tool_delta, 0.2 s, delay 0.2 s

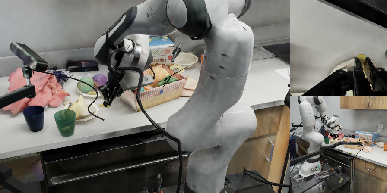R -141 709 1225, -36 93 11, -69 -18 -70, 11. Camera 1016, 0 49 87, 100 0 0

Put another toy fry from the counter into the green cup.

R468549494492516520489
